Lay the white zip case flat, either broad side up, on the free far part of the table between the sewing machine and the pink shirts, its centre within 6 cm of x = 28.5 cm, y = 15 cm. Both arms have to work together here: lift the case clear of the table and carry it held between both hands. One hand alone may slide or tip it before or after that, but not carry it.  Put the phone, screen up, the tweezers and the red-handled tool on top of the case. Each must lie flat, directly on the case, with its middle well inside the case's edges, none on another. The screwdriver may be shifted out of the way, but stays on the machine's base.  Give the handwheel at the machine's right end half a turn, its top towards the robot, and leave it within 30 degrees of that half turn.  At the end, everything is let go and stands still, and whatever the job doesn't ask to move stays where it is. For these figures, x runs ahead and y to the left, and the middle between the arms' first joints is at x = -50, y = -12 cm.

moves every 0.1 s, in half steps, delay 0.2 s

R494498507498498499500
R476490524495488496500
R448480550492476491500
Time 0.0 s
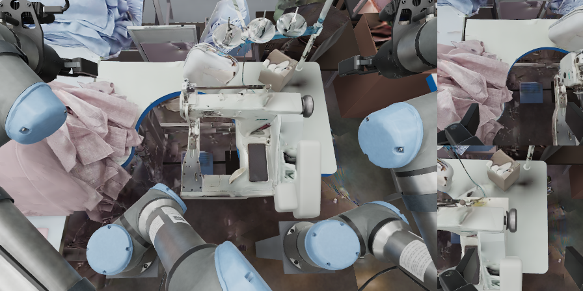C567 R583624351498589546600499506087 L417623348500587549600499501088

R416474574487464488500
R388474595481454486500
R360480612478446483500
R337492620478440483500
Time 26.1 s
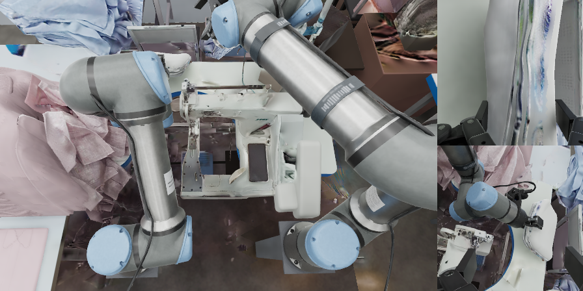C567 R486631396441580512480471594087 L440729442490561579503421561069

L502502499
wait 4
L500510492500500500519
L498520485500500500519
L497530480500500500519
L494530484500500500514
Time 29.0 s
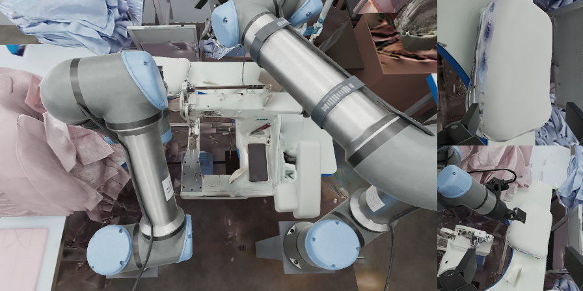C567 R486631396441580512480471594087 L440720419491571570502430571088

L507380483477500500500
L510380480479500500500
L509380477479500500500
L512382474481500501500
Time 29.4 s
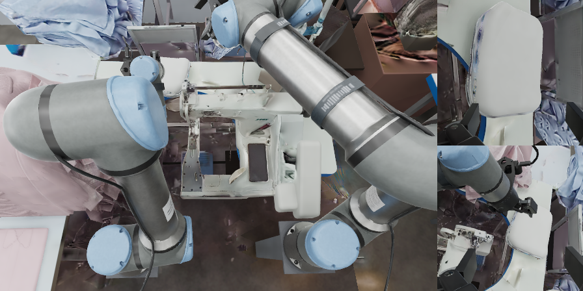C567 R486631396441580512480471594087 L442699415491581558502442582088

L510380474482500499500
L512382472484500499500
L512382472484500499500
L513384470483500501500
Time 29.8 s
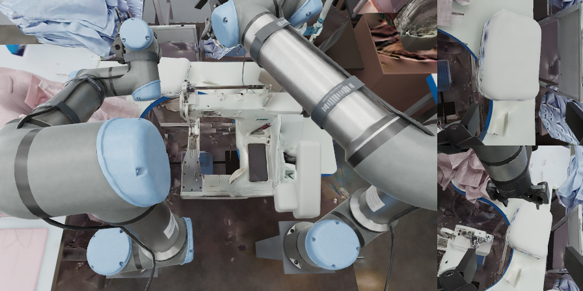C567 R486631396441580512480471594087 L444679410491588547502453588088

L513382470483500501500
L507424481489500501500
L504466493
hold
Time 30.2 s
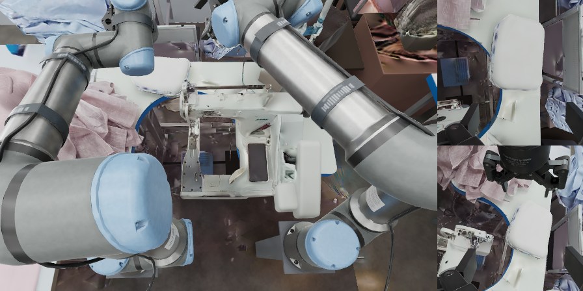C567 R486631396441580512480471594087 L446659405491593537503463593088

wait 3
R505504504498502499500
R517514507490508497500
R537532515480518496500
R558548523468526495500
R580562527460536493500
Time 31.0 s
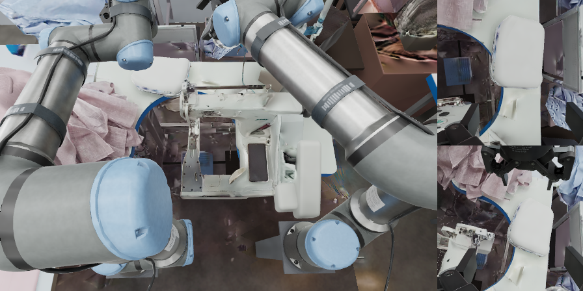C567 R490635398443582510486479597087 L446659405491592537503463593088

R598572528450544492500
R616582525443552490500
R631588521434560491500
R644590514428568490500
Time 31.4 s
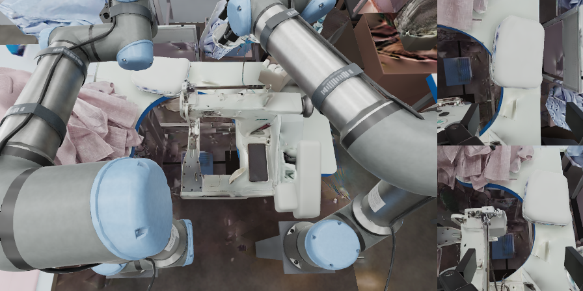C567 R509648402449586498515511598087 L446659405491592537503463593088

R657590505422574490500
R664586493416578488500
R670582482412584487500
R673574470408588488500
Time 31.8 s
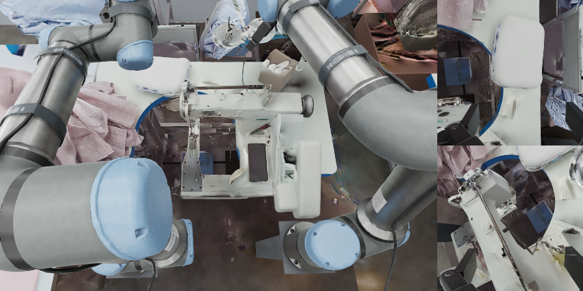C567 R534662403450584481552547571087 L446659405491592537503463593088

R671566462405588490500
R668556452403588491500
R661548446398586492500
R654538442398584494500
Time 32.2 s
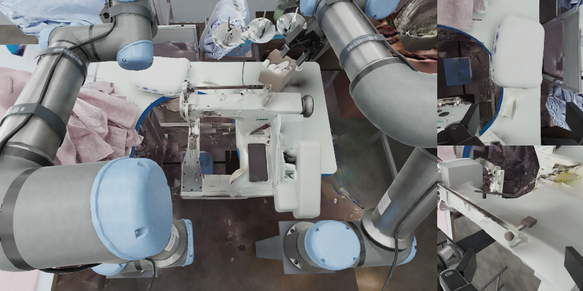C567 R566674396440571464577564497087 L446659405491592537503463593088

R646530442397582496500
R638522440397578497500
R632516440398572502500
R624510444401566505500
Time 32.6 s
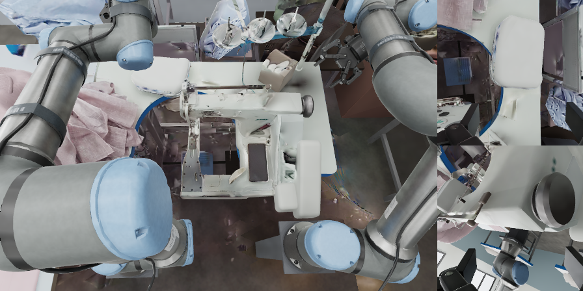C567 R593680385421548462557533424087 L446659405491592537503463593088

R615506448406560508500
R608504450409554511500
R599502453417548514500
R591502459425542516500
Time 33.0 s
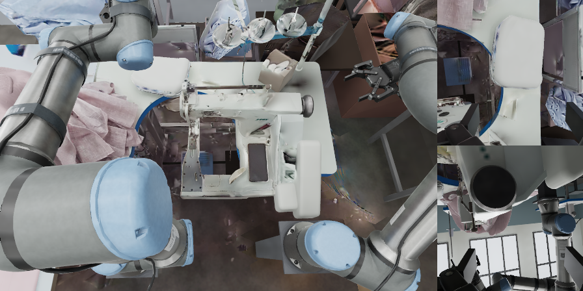C567 R617681373405520477518473405087 L446659405491592537503463593088

R579502464435534517500
R567502469446528516500
R555502476455522512500
R540500482466516509500
